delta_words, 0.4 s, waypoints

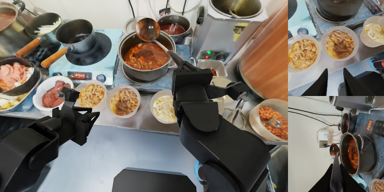R 92 253 202, 5 25 97, 9 96 -25, 12. L -172 364 119, 31 71 63, 90 0 -43, 27. Camera 552, -3 90 43, 100 4 0

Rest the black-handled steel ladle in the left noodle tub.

R right 13 down 35 near 156 tipaway 4 cw 1 tipleft 2 close 12 L right 0 tipaway 0 open 1
